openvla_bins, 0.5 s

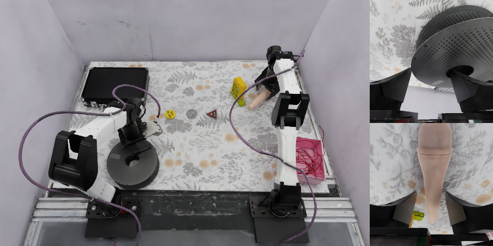R 390 -151 1151, 21 31 93, 69 63 -37, 65. L -230 98 967, 2 51 86, 39 79 -47, 90. Camera 943, -2 -51 -86

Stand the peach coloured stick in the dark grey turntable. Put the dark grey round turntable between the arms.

128 127 128 128 128 128 179 128 128 128 127 128 128 254
